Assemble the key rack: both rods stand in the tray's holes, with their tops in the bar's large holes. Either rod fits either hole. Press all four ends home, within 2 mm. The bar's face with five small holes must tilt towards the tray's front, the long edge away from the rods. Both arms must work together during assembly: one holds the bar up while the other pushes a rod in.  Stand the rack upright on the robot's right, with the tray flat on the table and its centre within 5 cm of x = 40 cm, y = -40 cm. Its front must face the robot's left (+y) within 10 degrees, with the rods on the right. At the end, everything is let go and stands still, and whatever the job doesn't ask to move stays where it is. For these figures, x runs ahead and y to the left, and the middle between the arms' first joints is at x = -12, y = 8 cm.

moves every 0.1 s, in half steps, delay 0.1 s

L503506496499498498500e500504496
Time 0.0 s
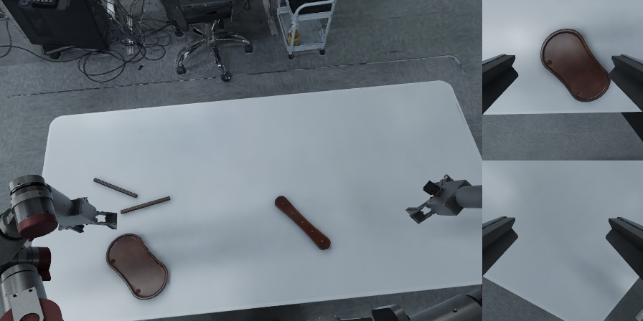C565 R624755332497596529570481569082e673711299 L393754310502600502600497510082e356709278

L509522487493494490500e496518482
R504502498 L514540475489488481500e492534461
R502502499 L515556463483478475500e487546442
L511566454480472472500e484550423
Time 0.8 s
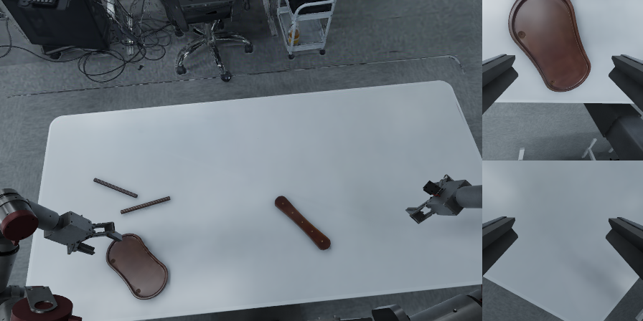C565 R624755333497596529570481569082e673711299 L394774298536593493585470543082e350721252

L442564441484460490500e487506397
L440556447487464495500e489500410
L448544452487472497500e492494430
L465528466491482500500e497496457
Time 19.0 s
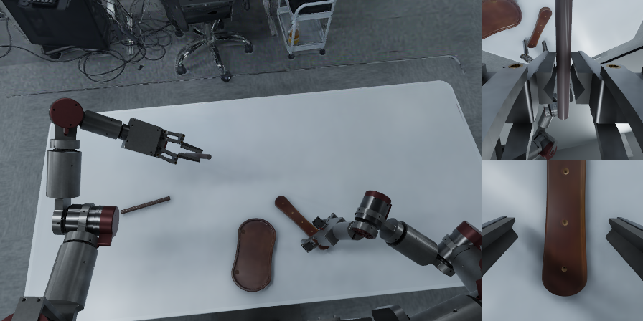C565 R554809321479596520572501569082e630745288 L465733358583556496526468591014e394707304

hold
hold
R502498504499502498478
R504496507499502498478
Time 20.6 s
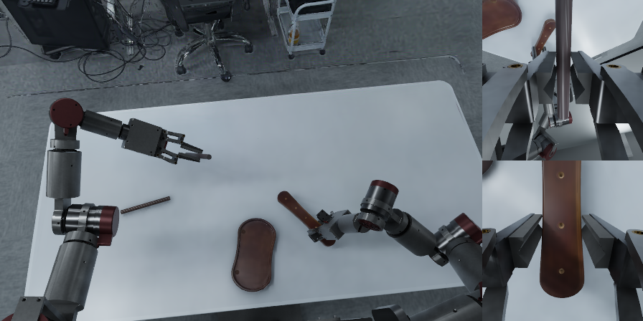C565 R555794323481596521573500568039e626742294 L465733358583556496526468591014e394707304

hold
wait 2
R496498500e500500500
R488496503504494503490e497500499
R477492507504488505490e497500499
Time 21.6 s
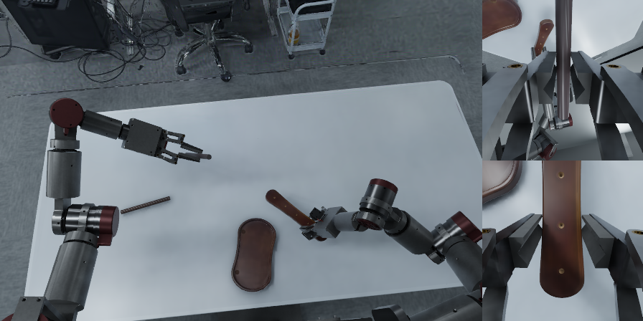C565 R545790325471593523559498581039e623742296 L465733358583556496526468591014e394707304

R430466521517466512490e484498503
R421460521520464513490e482498504
R418454520524462513490e482498504
R415448522527460514490e481498503
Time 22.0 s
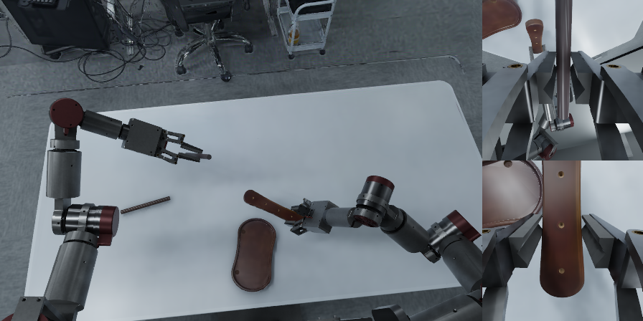C565 R532784329459587526539491592039e620742296 L465733358583556496526468591014e394707304

R415442522529460515490e479496503
R415436522531462514490e479496503
R415432522536462514490e478496504
R414426520537462513490e478496504
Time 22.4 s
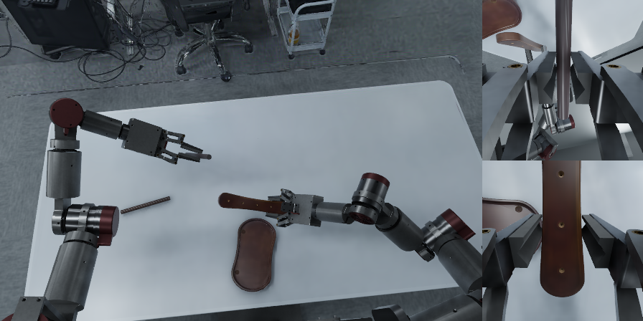C565 R514772334443576530511471595039e616741297 L465733358583556496526468591014e394707304

R419422517539464512490e478494504
R423418516540466514490e479494503
R427416516542468513490e481496503
R434416515542472513490e479494503
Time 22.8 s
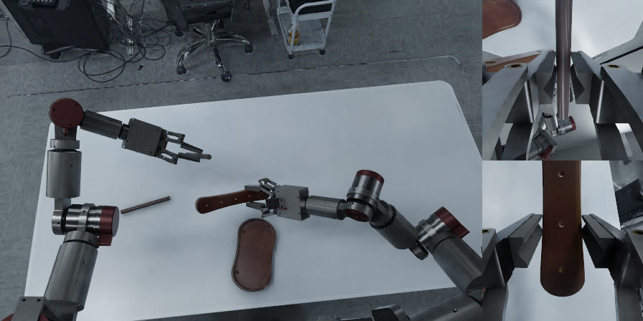C565 R496753338426559534488440579039e611740298 L465733358583556496526468591014e394707304

R437416513541474511490e479494503
R444418509543478510490e479494503
R451418509540480509490e481494503
R457422508538482508490e481494503
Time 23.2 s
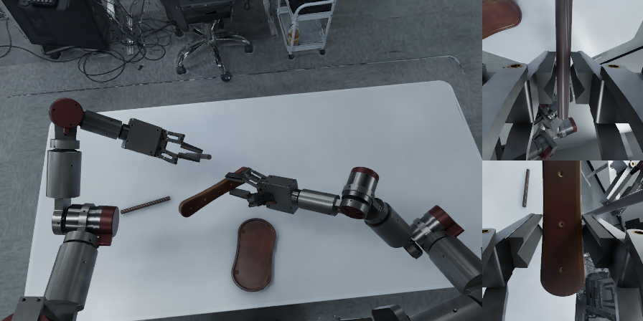C565 R484736340417542535481418553039e607739298 L465733358583556496526468591014e394707304

R461426508536486509490e483496502
R467434505533490508490e487496500
R473444504528492506490e487496502
R479452503525492506490e489496501
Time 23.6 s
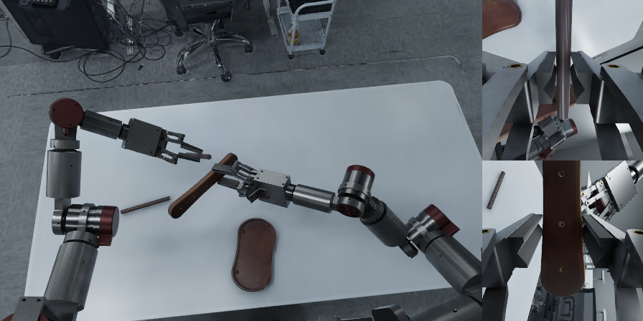C565 R478724341412530537482407532039e605738299 L465733358583556496526468591014e394707304

R486460503520494504490e491498500
R489472501513496503490e494498501
R493482499508498503490e496498500
R498494501e498500501
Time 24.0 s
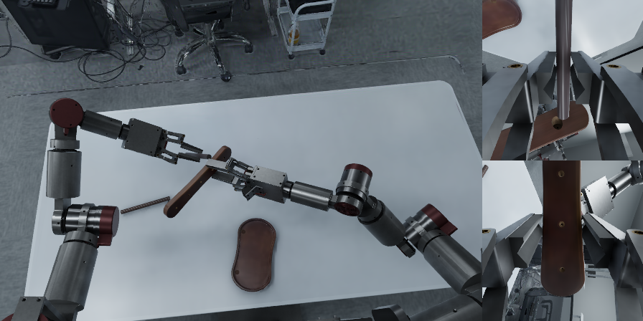C565 R475716342410523536483403519039e603738299 L465733358583556496526468591014e394707304

hold
hold
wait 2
L505490488500500504490
L512482479501498506490
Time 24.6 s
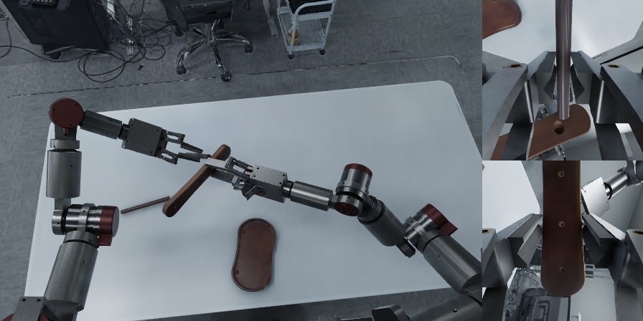C565 R474716342410522537484403519039e603737299 L464733358582556496526469591014e394707303

L512486483
L508492489
L505496493
L505498496
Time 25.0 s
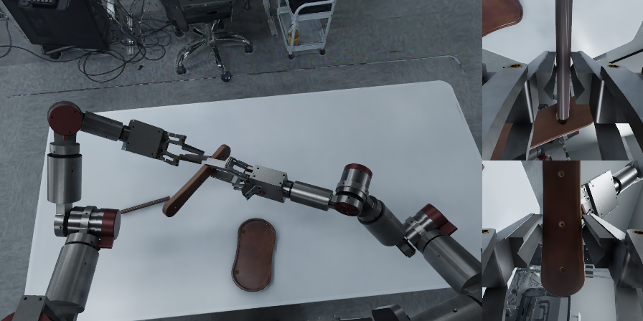C565 R474716342410522537484403518039e603737299 L466730355581558497526468591014e394709303

L505500496
L505500496
L505500497
L504500498
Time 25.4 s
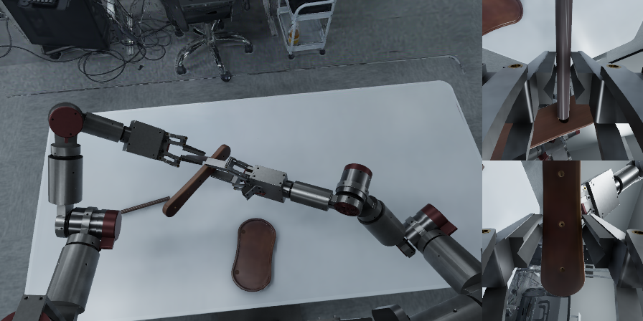C565 R474716342410522537484403518039e603737299 L467730354581558497526468591014e395709302

L503500496
L503500496
L505498497
L505498497
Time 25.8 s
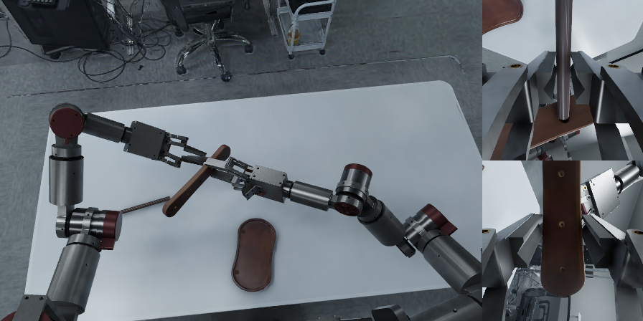C565 R474716342410522537484403518039e603737299 L468729354581558497526469591014e395710302

L503498496
hold
hold
hold
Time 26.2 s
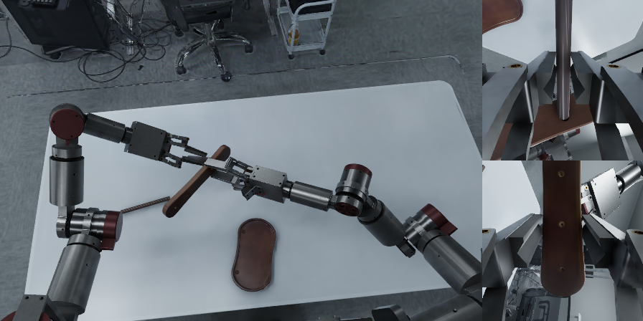C565 R474716342410522536484403518039e603738299 L468729353581558497526468591014e395710302

hold
L502496499
L505492497
L505486496
L504482494
L506478495
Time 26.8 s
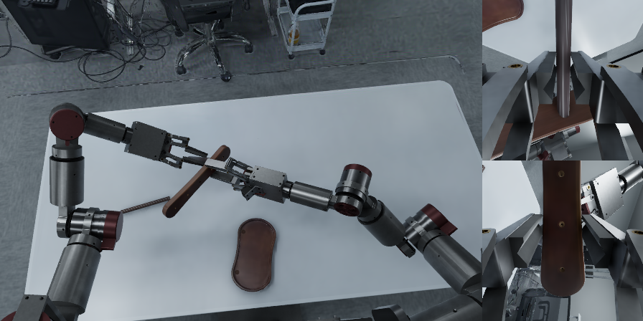C565 R474716341409522536484403518039e603737299 L469727352581558497526469592014e396709302

L506476495
L505484496
L505492497
R501504502 L505494497
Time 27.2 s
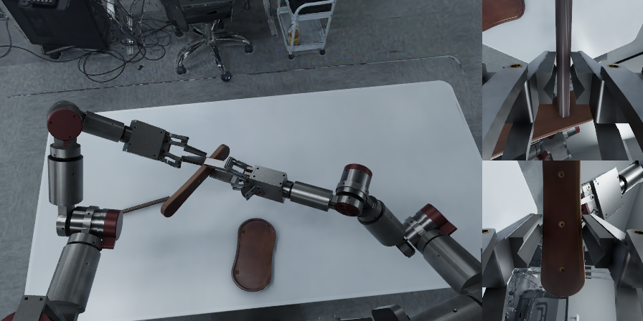C565 R474714341409520536485403518040e603737299 L468726352580560497526470592014e396709303

R501504502 L505494497
L505494497
R501504502 L505494497
R500504500 L504496498
R501504502 L505494497
R504496498 L505494497
R506490495 L505494497
R506490495 L504496498
R505490496
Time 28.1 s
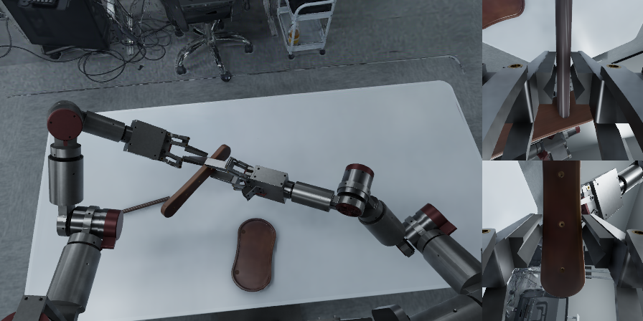C565 R475713340409521536484403518040e602737299 L469725351581559496526470592014e396708303

R501494497499500498514
R502498499499500498509
R500500500498500501507
hold
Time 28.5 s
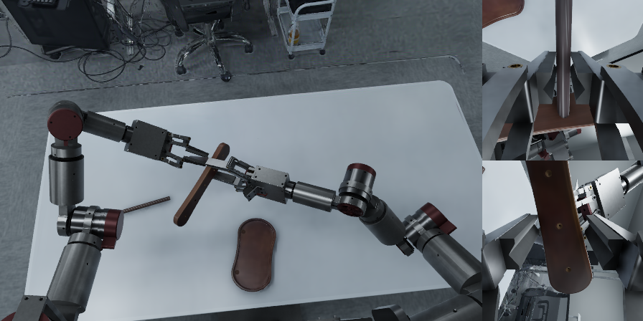C565 R475713340410523536483403518048e602737299 L470725351581558496527469591014e396708303

hold
hold
R491502491e490498498
R468508471498502496500e471494494
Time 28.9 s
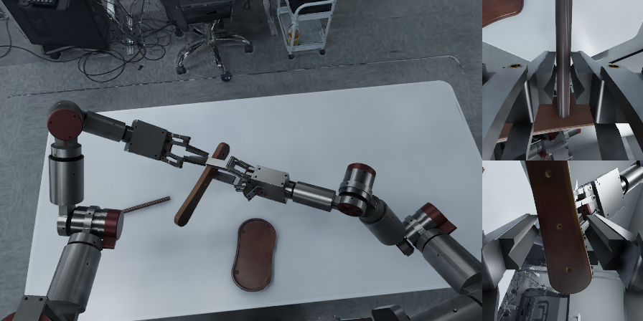C565 R475713340410523536483403519048e601736299 L470724351581558496526469591014e396708303

R440510447499504494500e445486492
R425500430505506496500e430480490
R428490426506506499500e430480485
R442480433507504501500e441480484
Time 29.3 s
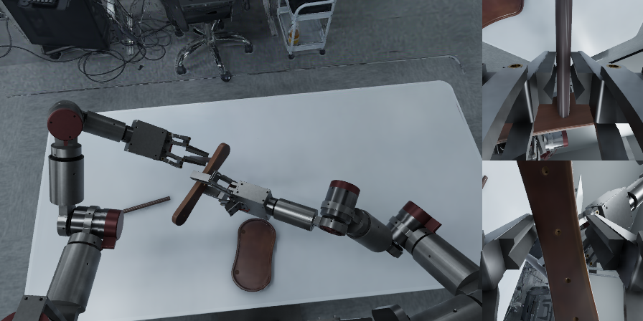C565 R462715329412525541482404520048e591734297 L470725351581558496527469591014e396708303

R464482453505502502500e462486490
R483490479e484494495
R496496495
hold
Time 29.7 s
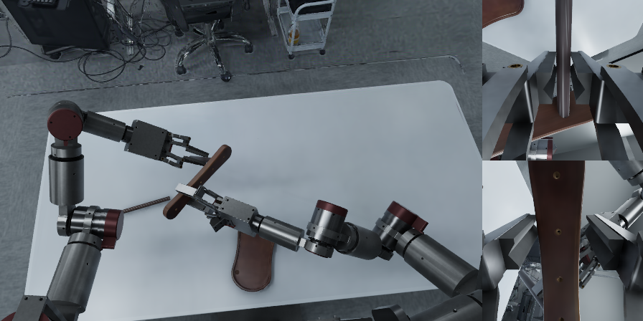C565 R458713323413524543483403518048e585732296 L470725351581558496527469591014e396708303

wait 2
R501500497
R504500498
R504500498
R504500498
R505498497
R505498497
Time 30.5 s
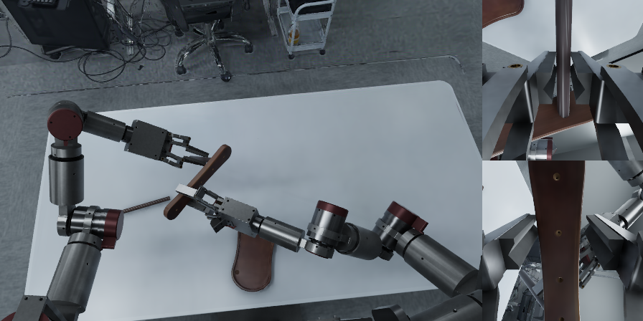C565 R458713322413524542482403518048e585732296 L470725351581558496527469591014e396708303

R504500498
R504500498
R504502498502500499460
R502504499504500498460
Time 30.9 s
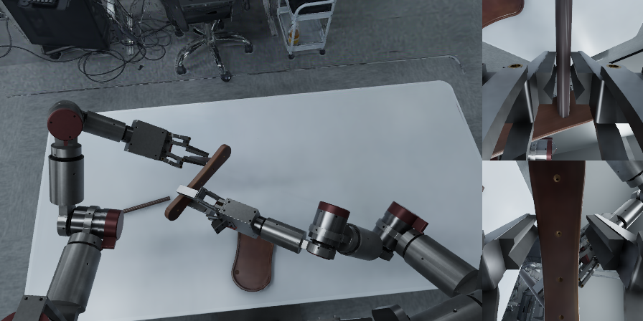C565 R459712322413524542483403518044e585732296 L470725351581558496527469591014e396708303

R502504499504498498461
R502502499502498499461
R501502502500500500461
hold
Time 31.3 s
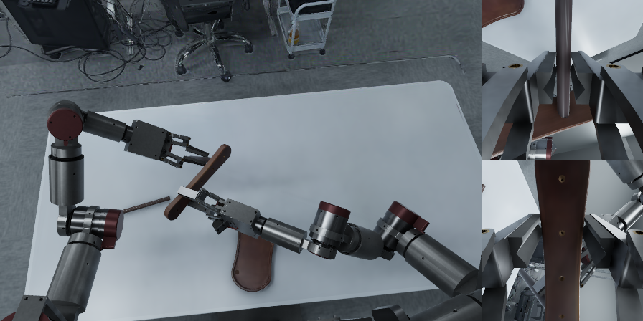C565 R459713322412524542481403516040e586732296 L470725351581558496526469591014e396708303

hold
L500498500500502500540
L500498500500502500540
L494494501500500500540
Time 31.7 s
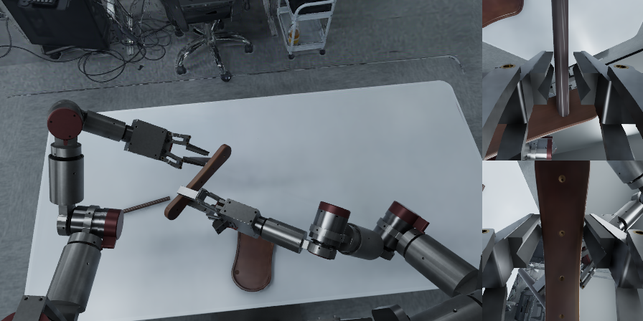C565 R459713322412524542482403516040e586732296 L470724351581558496527469591029e396708303

L489494501500500500540
L474482502500500500530
L461470502500500500518
L440456505501500502506
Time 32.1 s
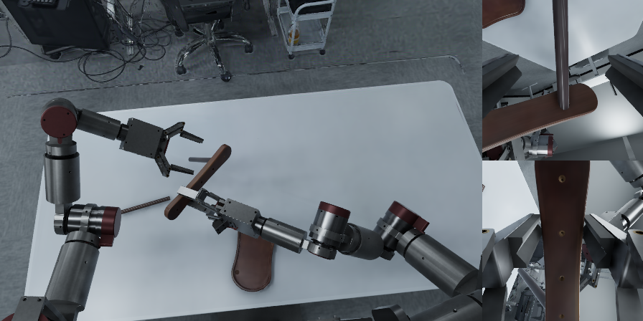C565 R459713322412524542482403516040e586732296 L466722351581558496527469591079e394706304

L427446505
L453462505
L485484505
hold
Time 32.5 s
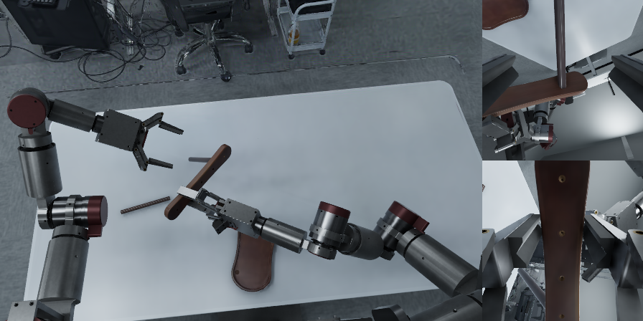C565 R459713322412524542482403516040e586732296 L456714352581559497527469591082e389699305

hold
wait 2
L488526503496494506500e496510495
L454596511482478527500e488528484
L404680514470458553500e477548471
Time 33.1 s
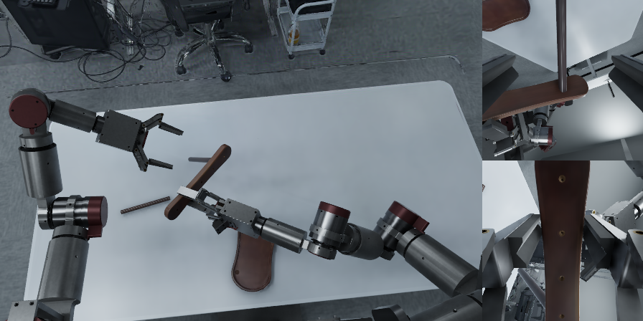C565 R459713322412524542482403516040e586732296 L452722353576565498523476594082e388702303

L356730502465444573500e471562459
L320742479466440581500e465568448
L308720458473444582500e466566443
L320678446482454576500e468556444
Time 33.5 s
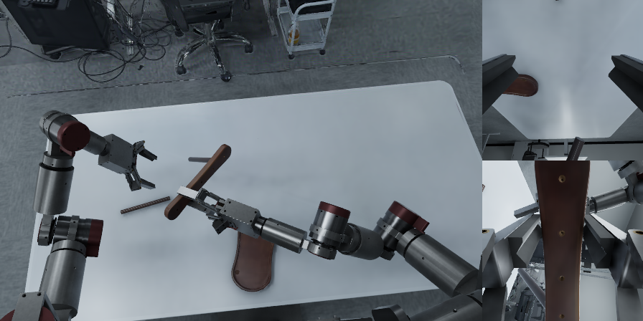C565 R459713322412524542482403516040e586732296 L424763352536593504490500599082e383712297

L358624447492468560500e474544452
L412572461495484536500e484528468
L463530480498496514500e493512486
L491506495
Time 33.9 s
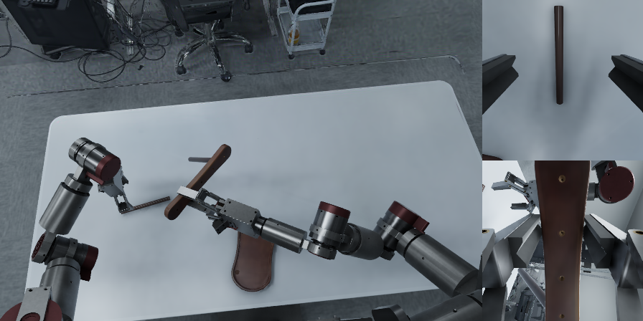C565 R459713322412524542482403516040e586732296 L399785344501600501470499595082e379720288

hold
hold
hold
L518530505e513508500
L555596513497498499500e543526497
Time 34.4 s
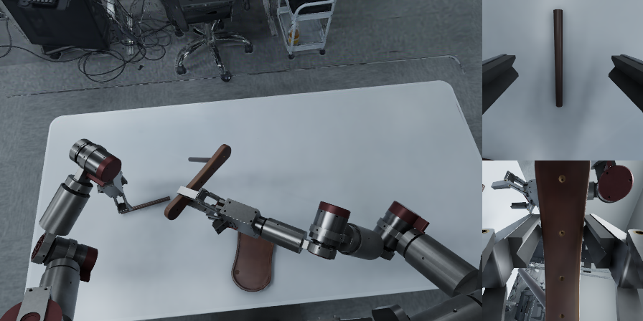C565 R459713322412524542482403516040e586732296 L399786344500600502469498595082e380721288

L583644510e565540492
L572622501500502500500e557536490
L535558494e527520491
L509514496
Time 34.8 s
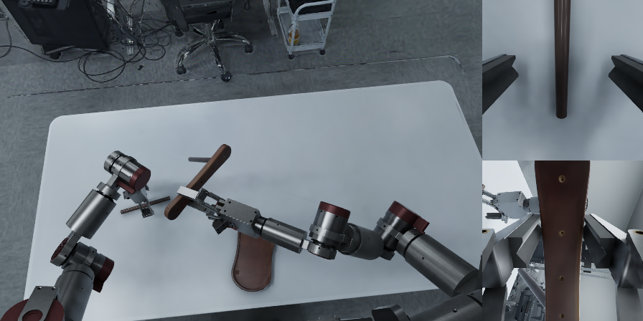C565 R459713322412524542482403516040e586732296 L412808346501600501469499595082e388726287

hold
hold
hold
L500500500500500500460
L500500500500500500460
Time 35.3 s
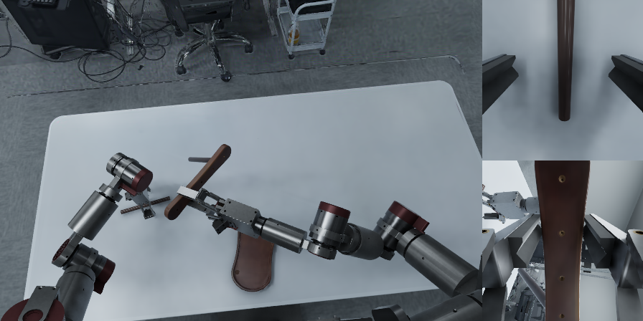C565 R459713322412524542482403516040e586732296 L412809346500600501469499595077e389727286

L500500500500500500460
L500500500500500500460
L500500500500500500461
L500500500500500500475
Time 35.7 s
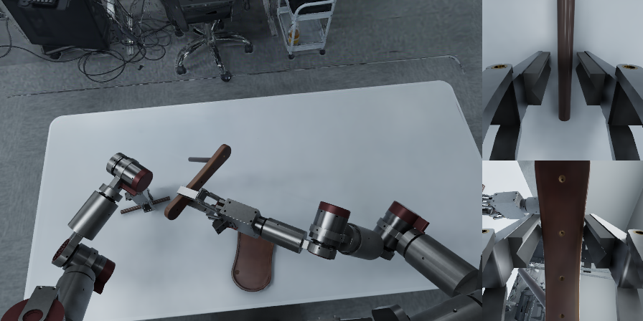C565 R459713322412524542482403516040e586732296 L412809346500600501469499595020e389727286

L500500500500500500488
L500500500500500500488
L500500500500500500488
L500474500
L500446500
L499428503
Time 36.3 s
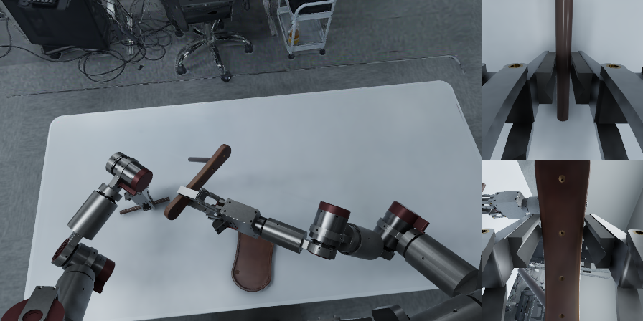C565 R459713322412524542482403516040e586732296 L412806345500600501470499595014e389726287

L499422503
L500452504
L500484504
hold
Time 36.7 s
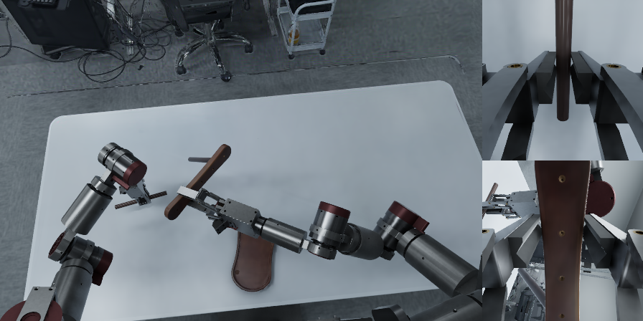C565 R459713322412524542482403516040e586732296 L412794346500600502470498595014e387723290

hold
L507496496498502496490e498498501
L527484491497508484490e491498500
L553466485498514468490e482498495
L574440479499518456490e474500493
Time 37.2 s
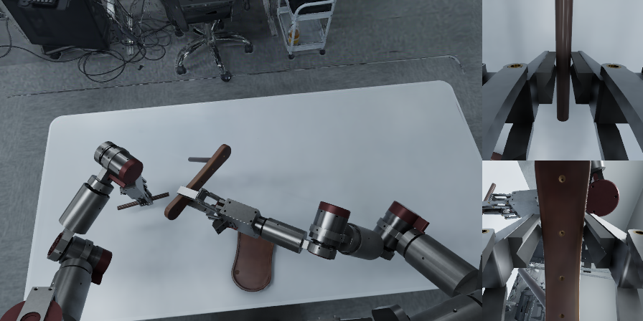C565 R459713322412524542482403516040e586732296 L418791344512599499475504597014e385723289

L586414476502524445490e471498490
L586386476510530439490e465500488
L577360476518534438490e464498486
L565344473525536438490e466498485
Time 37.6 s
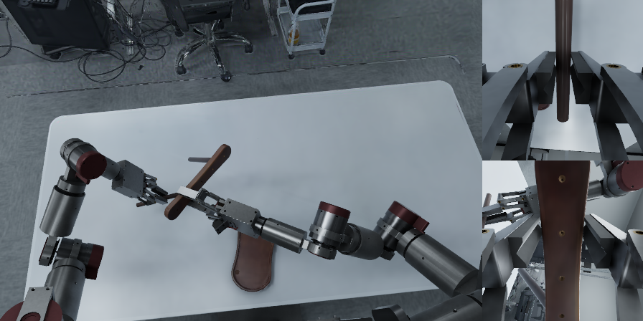C565 R459713322412524542482403516040e586732296 L436768338552585498500503600014e379723287

L548340470532534442490e469498486
L530348465534530452490e471498485
L515370463532526462490e477498489
L505402469526520472490e483498493
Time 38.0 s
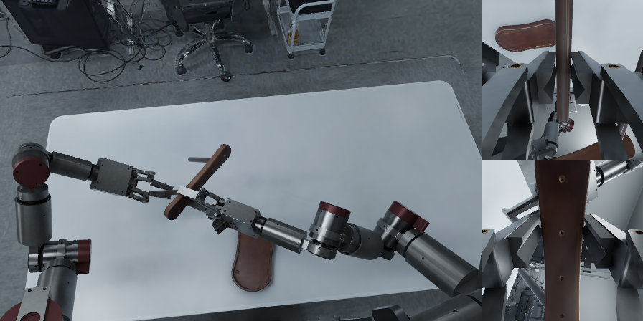C565 R459713322412524542482403516040e586732296 L444740332577564500518479596014e374723284

L502442481516512483490e488498495
L499476494508504494490e495498498
L499496498
hold
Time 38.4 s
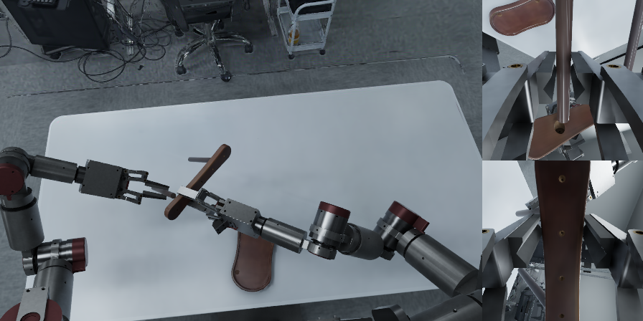C565 R459713322412524542482403516040e586732296 L444729329583556500523467591014e372722283

hold
hold
L505496497
L508494494498500501490
L510494493
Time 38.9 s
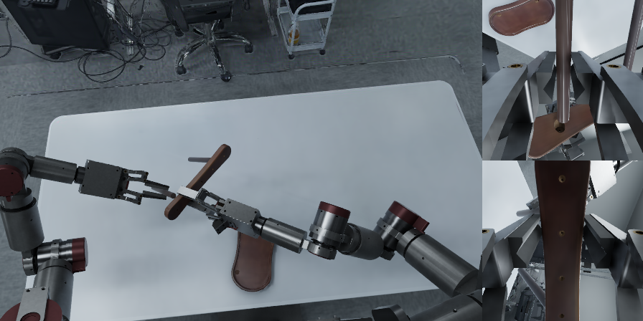C565 R459713322412524542482403516040e586732296 L444729328583556500522467592014e372722283

L511496495
L511496495499500503490
L508496494
L507496496
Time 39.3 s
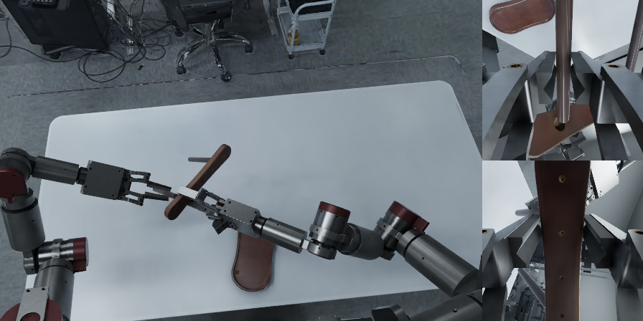C565 R459713322412524542482403516040e586732296 L446728327582557500522468592014e373722284

L507494496
L508492494
L508496494
L505500496
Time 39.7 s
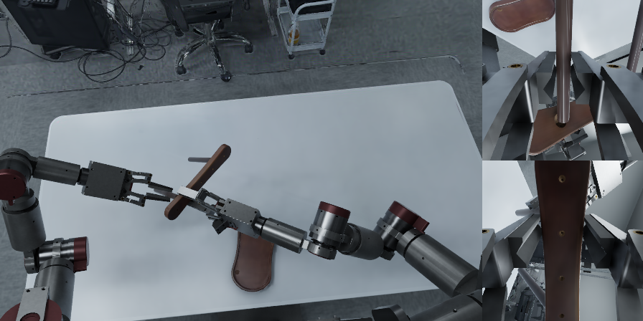C565 R459713322412524542482403516040e586732296 L447727326582557500522468592014e373722284

L505500496
L505500496
L505500496
L505502496
